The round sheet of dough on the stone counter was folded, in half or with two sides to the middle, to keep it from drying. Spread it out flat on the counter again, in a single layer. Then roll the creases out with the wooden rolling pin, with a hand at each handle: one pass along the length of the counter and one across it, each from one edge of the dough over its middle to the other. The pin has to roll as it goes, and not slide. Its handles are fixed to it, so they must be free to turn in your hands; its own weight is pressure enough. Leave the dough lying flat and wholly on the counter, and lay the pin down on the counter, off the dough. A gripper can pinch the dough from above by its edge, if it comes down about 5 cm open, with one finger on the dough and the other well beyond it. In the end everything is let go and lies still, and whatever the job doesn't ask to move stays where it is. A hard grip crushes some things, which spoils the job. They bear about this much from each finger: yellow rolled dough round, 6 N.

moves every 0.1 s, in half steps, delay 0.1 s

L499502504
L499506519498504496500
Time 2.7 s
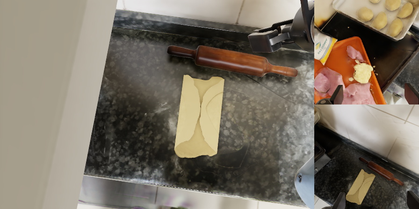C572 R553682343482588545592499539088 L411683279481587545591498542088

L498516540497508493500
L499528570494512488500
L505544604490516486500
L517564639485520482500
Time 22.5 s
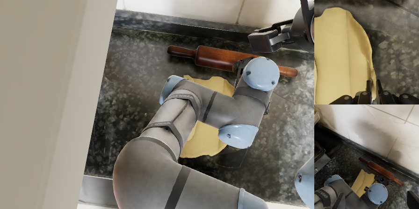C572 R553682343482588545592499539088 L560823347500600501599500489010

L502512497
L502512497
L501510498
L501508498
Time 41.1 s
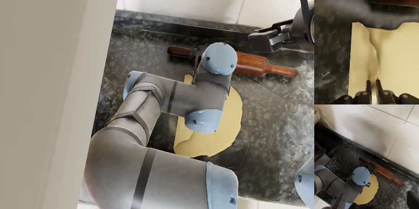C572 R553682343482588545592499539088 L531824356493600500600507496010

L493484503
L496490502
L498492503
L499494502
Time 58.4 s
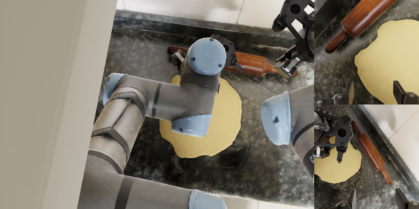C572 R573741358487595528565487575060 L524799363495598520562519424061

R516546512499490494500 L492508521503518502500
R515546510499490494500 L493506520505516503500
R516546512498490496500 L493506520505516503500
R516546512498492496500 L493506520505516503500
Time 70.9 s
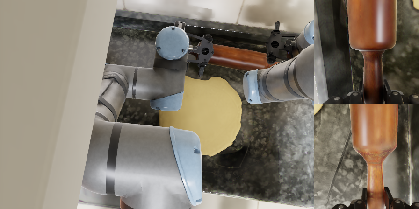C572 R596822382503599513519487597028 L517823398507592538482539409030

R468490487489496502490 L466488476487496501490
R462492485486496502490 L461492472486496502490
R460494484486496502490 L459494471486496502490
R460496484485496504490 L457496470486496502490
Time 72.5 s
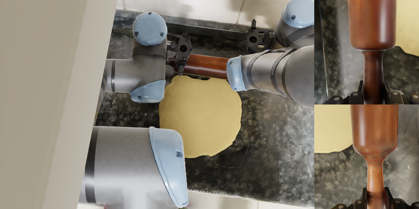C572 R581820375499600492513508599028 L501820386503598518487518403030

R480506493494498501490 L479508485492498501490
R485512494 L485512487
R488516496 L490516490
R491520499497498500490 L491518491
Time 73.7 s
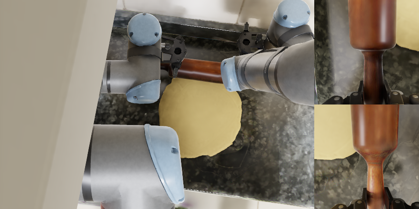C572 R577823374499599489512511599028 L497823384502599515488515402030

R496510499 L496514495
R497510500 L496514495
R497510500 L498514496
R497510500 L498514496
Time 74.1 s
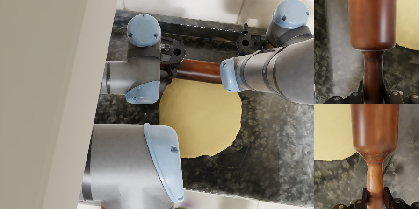C572 R577824374499599489512512599028 L497824384502599515488515402030

R499510502 L500516497
R499510502 L500516497
R499510502 L500516497
R499510502 L500514497
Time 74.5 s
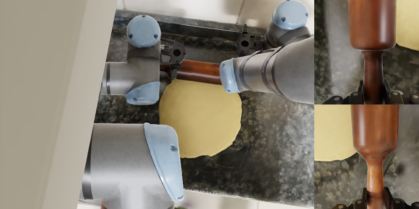C572 R577826374499599488512512599028 L497825384502599515488515402030

R499508502 L500514497
R499506502 L500512497
R499504502 L500510497
L500508497
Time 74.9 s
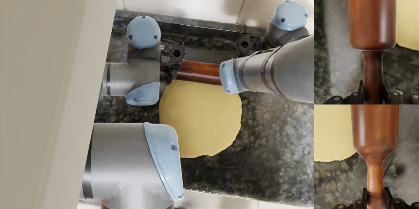C572 R577826374499599488512512599028 L497826384502599515488515402030

L500506497
L500506497
L500506497
L500506497
L500506497
L500506497
L500506497
L500506497
L500506497
L500506497
R499500502499500502514 L500506497497500500514
R499500502499500502513 L500506497497500500511
R499500502499500502513 L500506497497500500511
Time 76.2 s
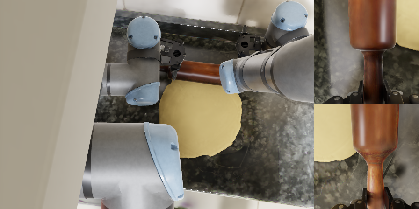C572 R577827374499599488512512599028 L497826384502599515488515402030

R500500500497500500513 L501508496497500500511
R503502500498500499510 L501508496498500499509
R504502498 L498506496
R504502498 L497506498
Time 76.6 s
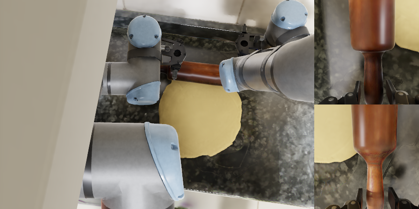C572 R576826374498599488512512599041 L497827384502599514488514402041

L497504498
L497502498
hold
hold
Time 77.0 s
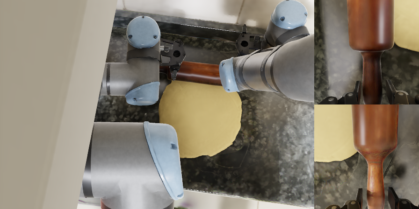C572 R577827374499599487512513599041 L497827383502599513488513402041

hold
R496500488 L500498490499500502500
R496500475 L498498479496500502500
R494500464 L496498468493500503500
R492498460499500502500 L496494461493500503500
R492498455 L495496455492500501500
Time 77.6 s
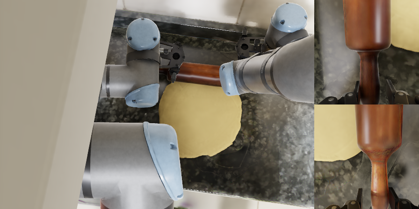C572 R577827371499599487512513598041 L496828380502599511488511401041

R491498454496500502500 L496496453492500501500
R492498453 L496496451492500501500
R492498453 L495496452492500501500
R492498453 L493496451492500501500
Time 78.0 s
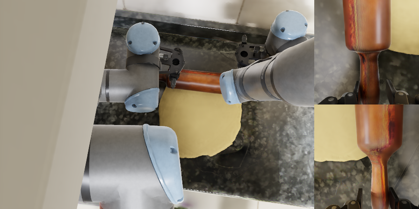C572 R576827365498599486512514598041 L496828374501600508488508401041

R490498451497500500500 L493496451492500501500
R490498451 L493496451492500501500
R490498451 L495496452492500501500
R492498453497500500500 L495496452492500501500
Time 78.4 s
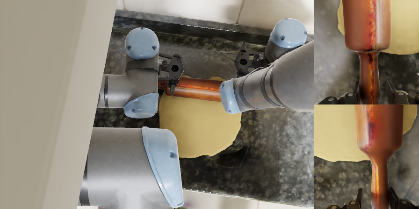C572 R575827359498599484512516598041 L495828368501600504488504401041

R492498453 L495496452492500501500
R492500453497498500500 L493498451492500501500
R492500453 L493498451490500500500
R490500451497498500500 L493498451490500500500
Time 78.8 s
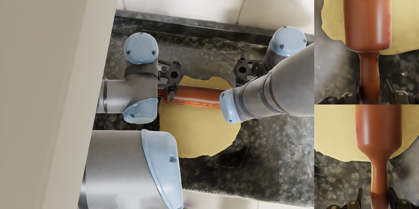C572 R575827353499599483512517598041 L495828362500600501488501401041

R492498453 L495496452492500501500
R490498451496500502500 L495496452492500501500
R492498453 L495496452492500501500
R490498451 L493496451492500501500
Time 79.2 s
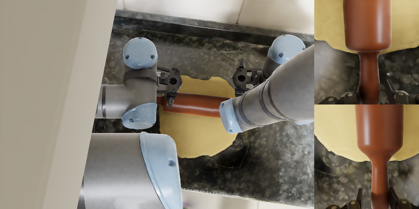C572 R574827348498598482512518598041 L494828357500600497488497401041

R492498453 L493496451492500501500
R490498451497500500500 L493496451492500501500
R492498453 L495496452492500501500
R492500453 L495498452490500503500
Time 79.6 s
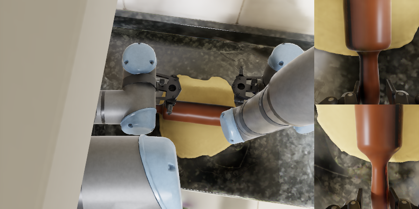C572 R573827341498598481512519597041 L493828350500600493488493401041

R492500453497500500500 L495498452490500503500
R492500453 L493498451489500502500
R490500451496500502500 L493498451490500500500
R490498451 L493496451492500501500
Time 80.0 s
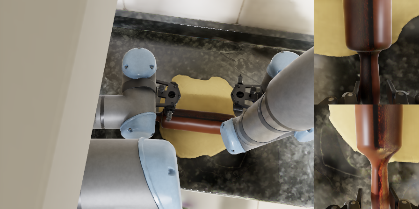C572 R573828335498598479512521597041 L493828344499599489488489401041

R492498453 L493496451492500501500
R492498453 L495496452492500501500
R492498453497498500500 L495496452492500501500
R492500453 L495498452492500501500
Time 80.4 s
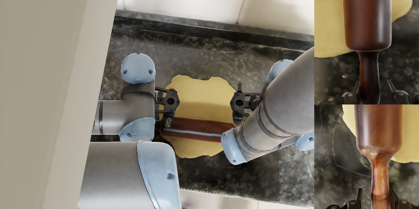C572 R572828330498598478512522597041 L492828339499599486488486402041

R490500451 L493498451492500501500
R490500451497500500500 L493498451492500501500
R492500453 L493498451492500501500
R492500453497500500500 L493496454492500501500
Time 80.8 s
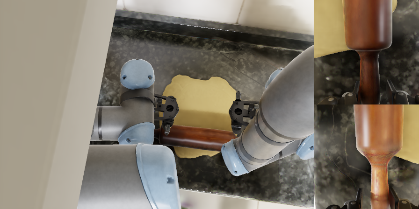C572 R571828324498597477512523597041 L491828332498598482488481402041

R493500454 L495496455492500501500
R494500457497500500500 L496496458492500501500
R493500458 L496498461492500501500
R494500464 L495498465493500500500
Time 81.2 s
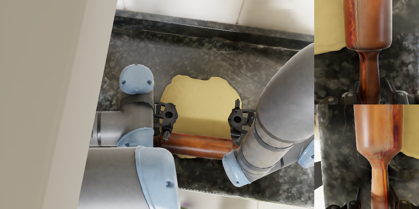C572 R570828318498597476512524596041 L490828327498598478489478403041

R494500467497500500500 L496498468494500501500
R495500469 L495496472
R495500472 L497496473494500501500
R496500475 L496496478
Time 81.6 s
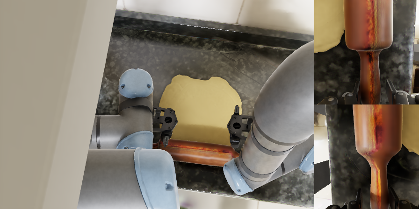C572 R570828314498597475512525596041 L490828323498597476489476404041

R495500479 L497498480
R496500485499498502460 L498498486497500500460
R497500490499498502460 L499498492499500502460
R497500493499500502460 L498496496499500502460
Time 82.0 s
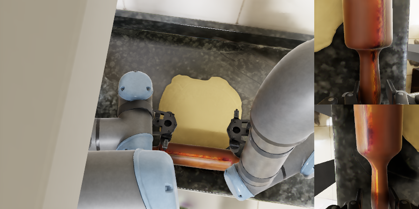C572 R570828312497597475512525596041 L490828320497597474489474404041

hold
R498500499500500500473 L500496500500500500471
R498500499500500500473 L499496502500500500471
R499500502500500500473 L499498502500500500471
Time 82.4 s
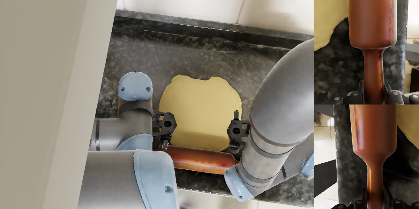C572 R569828312497597474512526596028 L489828320497596474489474404030

R499500502
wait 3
R500488500 L502488501
R500476500 L502476501
R500464500 L502464501
R500464500 L502466501
R501472498 L501474498
R501482498 L501484498
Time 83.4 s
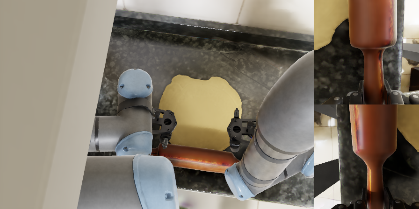C572 R569825312497597474512526596028 L489824321497596474489474404030

R501490498 L501492498
R501494498 L501496498
hold
hold
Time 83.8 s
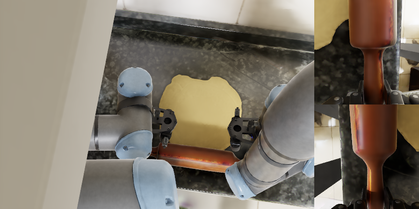C572 R569823312497597474512526596028 L489823321497596474489474404030

hold
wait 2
R499496504500498500490 L498496499
R499490509500496500490 L497490498500496500490
R495488521497490500490 L495488494500492500490
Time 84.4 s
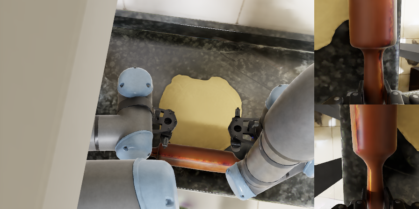C572 R569823312497597474512526596028 L490823320497596474489474404030

R493486531497486500490 L491486491497486500490
R491488540497482500490 L490488490497482500490
R491490545497480500490 L491490489497480500490
R491492540498482499490 L491492491497482500490
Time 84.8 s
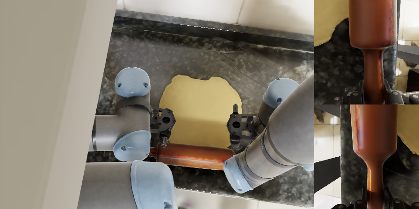C572 R569821315498596473507527596028 L489821319498596473493473404030

R490494542498482499490 L492494490498482499490
R490496542498482499490 L492496490498482499490
R489498546500480500490 L492496490498480499490
R488498548499480502490 L491498489498480499490
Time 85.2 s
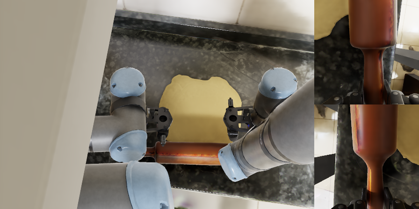C572 R568820320501596472498528596028 L487820318500596472502472404030

R488498541499482502490 L492498490497482500490
R488500541497482500490 L495498489497482500490
R488500541498482499490 L495498489497482500490
R486500544498482499490 L495500489498480499490
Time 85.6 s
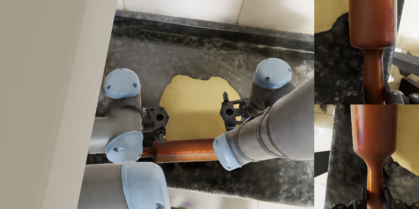C572 R567820325503596472491529595028 L487820317502596471509471405030

R485500546498480499490 L495500489498480499490
R484500543500482500490 L495500489498480499490
R484500543500482500490 L497500490500480500490
R483500545500480500490 L497498490500480500490
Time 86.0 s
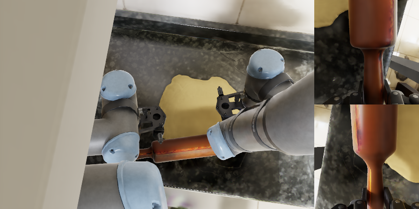C572 R565820330505596471484529594028 L486820316505596471517471406030

R482500546500480500490 L497498490500480500490
R482500546500480500490 L497498490500480500490
R484502540500482500490 L499498492500482500490
R484502540500482500490 L499500492500482500490
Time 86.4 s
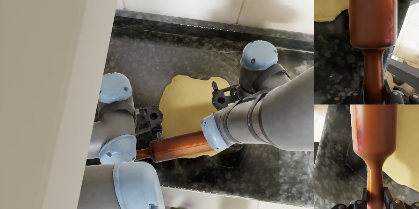C572 R564820335507596472477529593028 L486820314507596472523471407030

R481502541500482500490 L499500492500482500490
R480500542500480500490 L499500492500480500490
R479500544500480500490 L500500490500480500490
R480500542500480500490 L499500492500480500490
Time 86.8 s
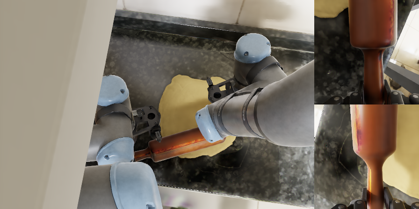C572 R561820340509596472469529590028 L486820313509596472531471410030

R480500542500480500490 L500500493500480500490
R477502543501480498490 L500498493502480501490
R477502543503480500490 L503498492502480501490
R476502544503480500490 L503498492502480501490
